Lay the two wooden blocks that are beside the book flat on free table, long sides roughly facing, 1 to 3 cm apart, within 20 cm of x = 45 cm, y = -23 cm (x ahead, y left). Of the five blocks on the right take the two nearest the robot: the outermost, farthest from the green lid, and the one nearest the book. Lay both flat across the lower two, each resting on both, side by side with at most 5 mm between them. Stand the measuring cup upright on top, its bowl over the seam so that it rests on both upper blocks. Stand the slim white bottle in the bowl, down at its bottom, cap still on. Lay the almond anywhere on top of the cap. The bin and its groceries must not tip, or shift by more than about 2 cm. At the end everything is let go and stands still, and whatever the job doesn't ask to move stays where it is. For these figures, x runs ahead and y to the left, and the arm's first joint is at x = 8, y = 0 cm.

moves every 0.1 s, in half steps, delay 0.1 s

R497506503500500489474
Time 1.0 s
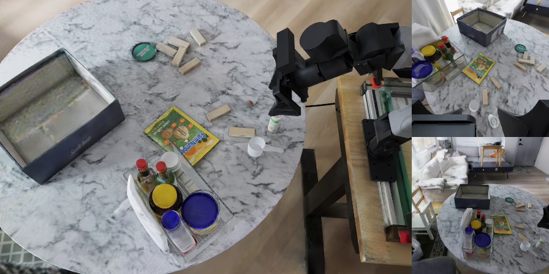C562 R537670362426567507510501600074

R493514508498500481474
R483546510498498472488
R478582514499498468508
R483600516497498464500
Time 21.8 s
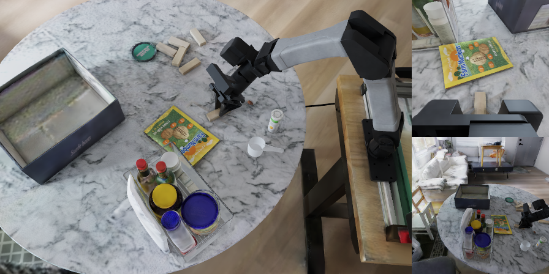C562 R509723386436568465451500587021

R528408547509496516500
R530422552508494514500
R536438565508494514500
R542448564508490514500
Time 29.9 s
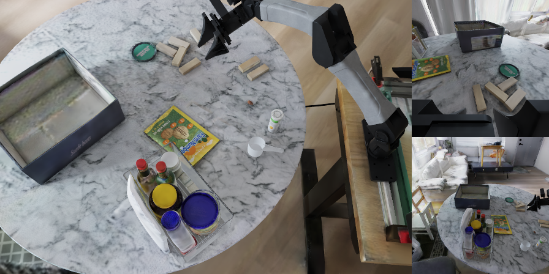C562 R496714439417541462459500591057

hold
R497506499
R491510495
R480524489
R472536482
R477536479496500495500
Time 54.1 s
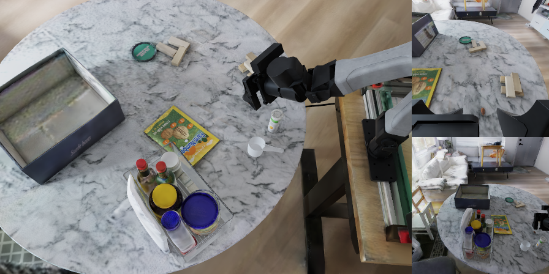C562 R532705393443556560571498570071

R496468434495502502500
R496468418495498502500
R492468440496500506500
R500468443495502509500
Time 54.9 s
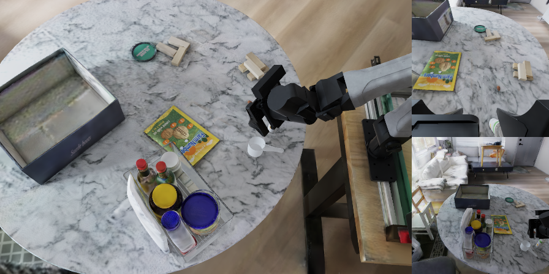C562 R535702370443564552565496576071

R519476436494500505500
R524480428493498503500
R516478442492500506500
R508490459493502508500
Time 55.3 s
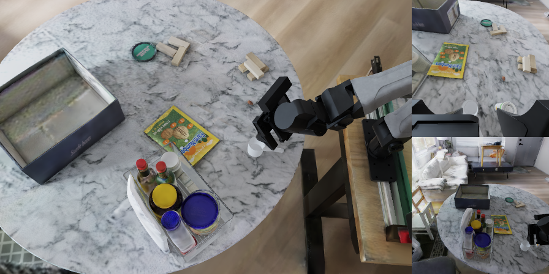C562 R539701360444567548562496578071

R504502470494502507500
R506512475495500502500
R510518478
R511524482497500497500
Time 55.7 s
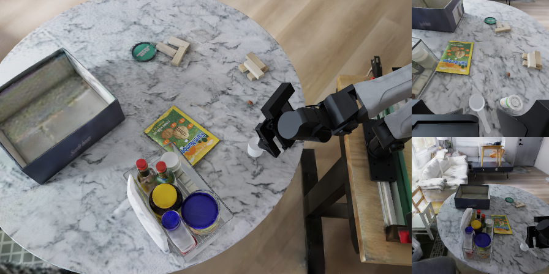C562 R540701354442568545561500579071

R514528483
R516532486498498495500
R518536485498498495500
R518538485497498493500
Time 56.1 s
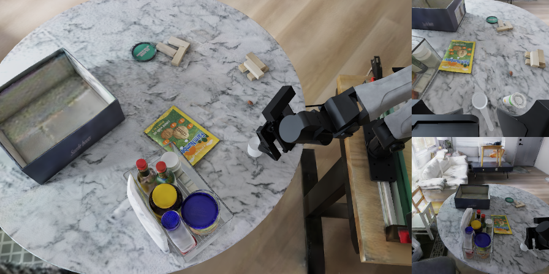C562 R540702352441568544561501579071

R518536485497498493500
R516532486499498492500
R516530491499498492500
R515526493499500494500
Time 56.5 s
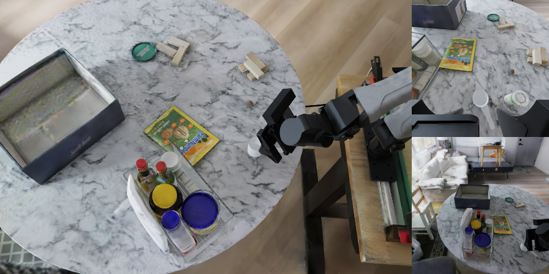C562 R540704351441569543560502580071

R515526493499500494500
R515526493499500494500
R513524494499500494500
R512520497
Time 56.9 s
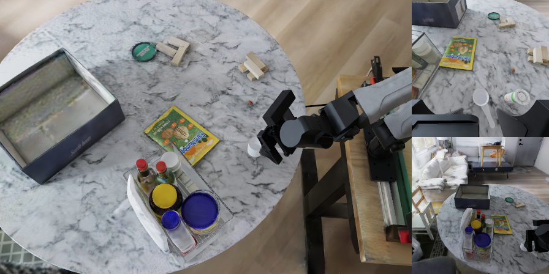C562 R541705350442569542560501580071

R505512498
R504506498
hold
hold
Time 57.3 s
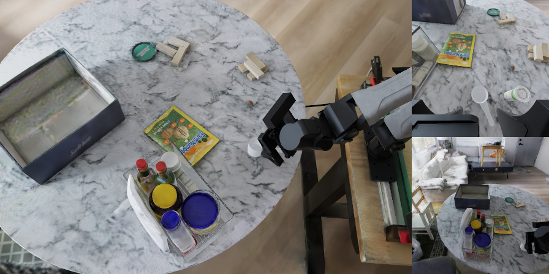C562 R542707350443571542560500580071

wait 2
R495504504
R492510510
R482526519
R480536524
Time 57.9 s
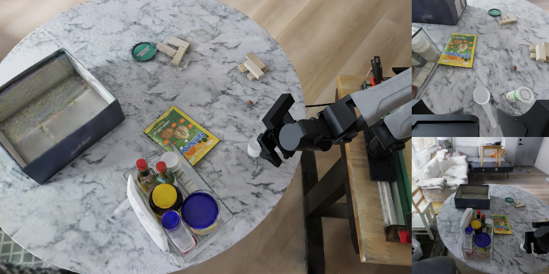C562 R540708349442570541560503580071

R488532527504500494500
R492528526506498493500
R488522523505498496500
R488522523
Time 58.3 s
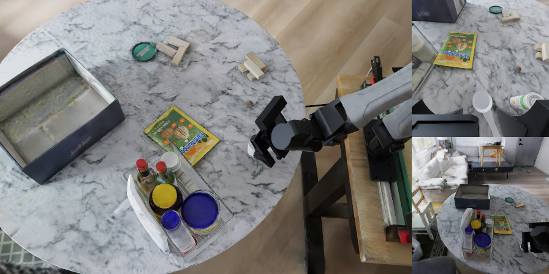C562 R537713352442570541560502580071

R493520523504500494500
R492518521
R491514519
R491512519
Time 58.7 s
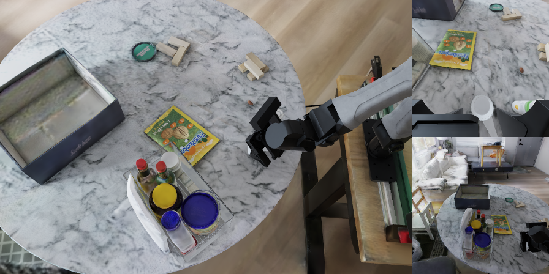C562 R536716353443570542560501580071

R491512519
R493510519
R499508516
R500504513
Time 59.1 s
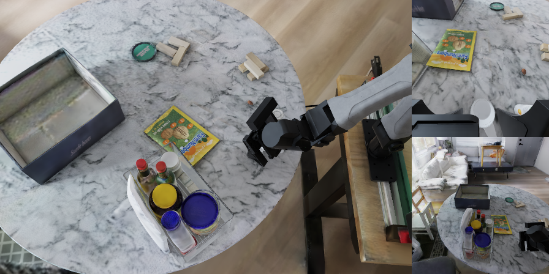C562 R534718354443571542560501580071

R501502513
R501502513
R501502513
R501502513
R500502511
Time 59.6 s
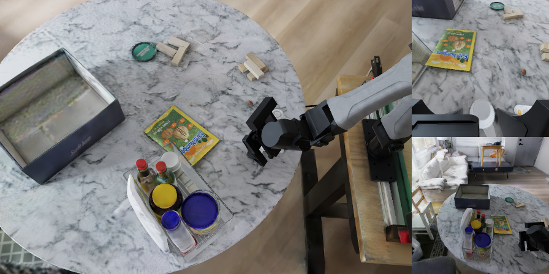C562 R534718355443571542560501580071

R501500506
hold
hold
hold
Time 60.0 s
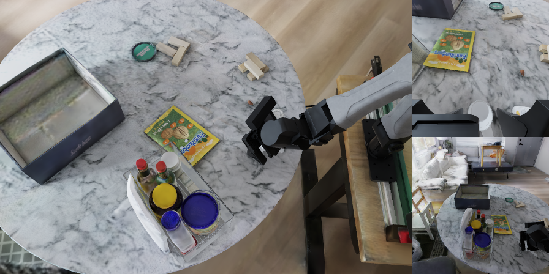C562 R534718356443571542560500580071

R498500501500500500495
R498498501500500500495
R500500500500500500493
R500498500498500501493
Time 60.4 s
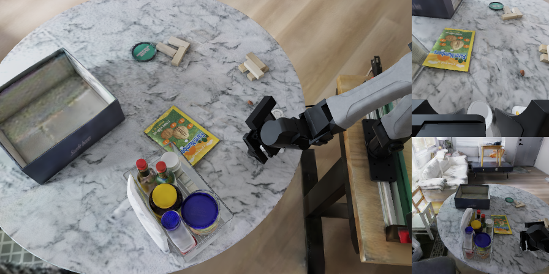C562 R534718356444571542560499580063

R500498500498500501493
R500498500500500500493
R499498498501500502493
R499498498501500502493
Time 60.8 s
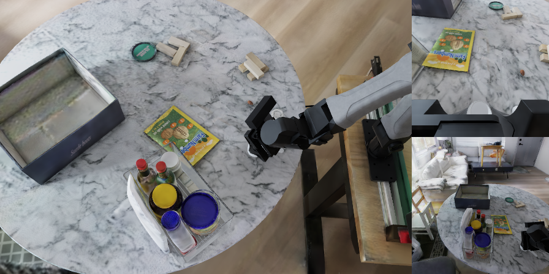C562 R534718356444571542560500580048

R500498500500500500493
R500498500500500500493
R499498498500500500493
R500498500500500500495
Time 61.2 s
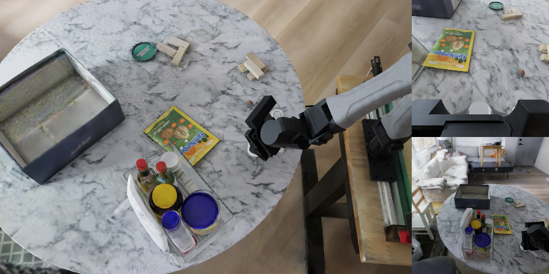C562 R534718356444571542560500580044

R500498500501500502495
R495478498499498507506
R492458497498500514500
R492434497497500521500
R493416499496500526500
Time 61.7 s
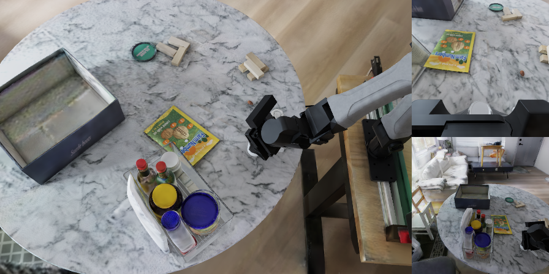C562 R534716356442570542560502580043

R500398513499500516500
R504390529501502506500
R493398552501504506500
R480404566500504513500
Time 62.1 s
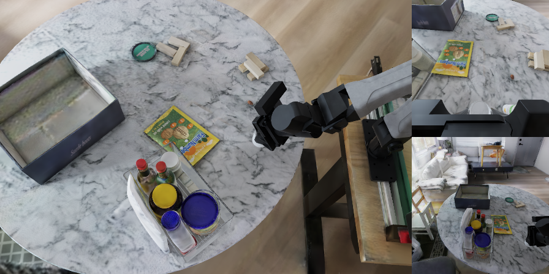C562 R536704359441568543561503579043

R490424575501502508500
R494450549
R492460550501494506500
R492468561501494506500
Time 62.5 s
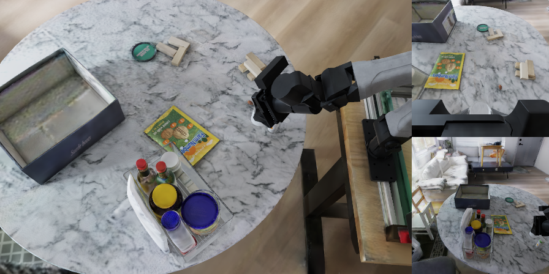C562 R536697370442567546564503577043

R494470579501496508500
R494472555502496505500
R497478552502494505500
R497482561502494504500
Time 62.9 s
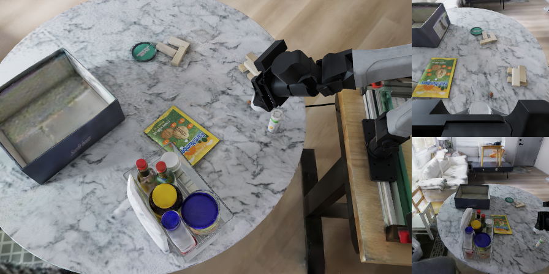C562 R536696381443567547565503576043

R499486580502496504500
R496488559502494504500
R493492556503492501500
R491496563503492501500
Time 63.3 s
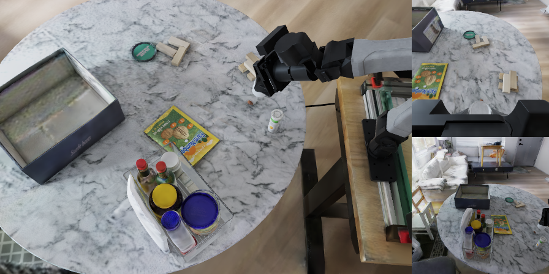C562 R538696393443566548566503575043

R493498580
R489490562503496501500
R486488561503494503500
R485486568503494503500
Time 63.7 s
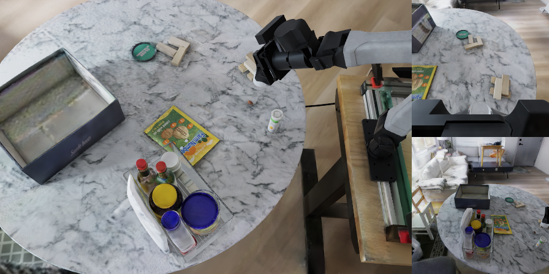C562 R539698404444568548566502575043

R491490586
R490490564
R487494563503496503500
R488498569503496503500
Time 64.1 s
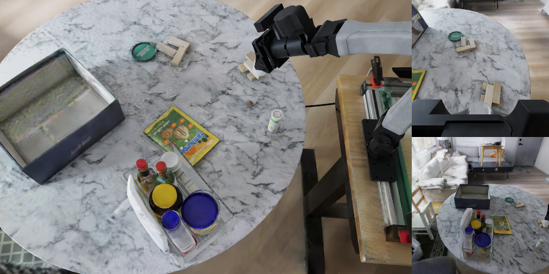C562 R540699416445568549567501574043

R489500582
R493500567
R487508543503496501500
R484514527
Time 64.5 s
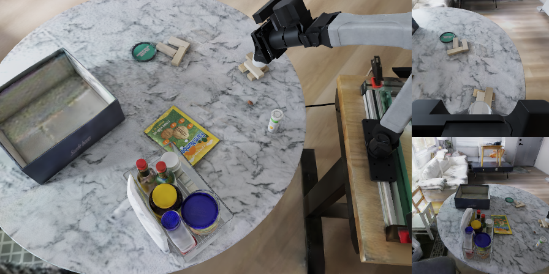C562 R541702426446569549568500574043

R484518523500496500500
R490518522
R490516522500500500500
R488508521500500500500
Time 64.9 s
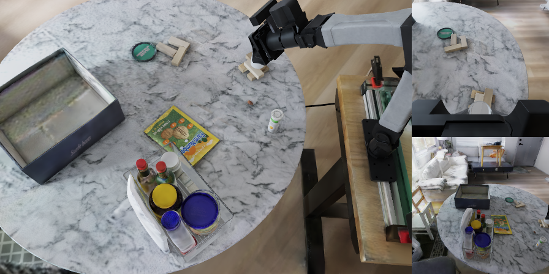C562 R540707428447570548567500575043

R489506518
R489504520
R489504520
R489502520501500502500
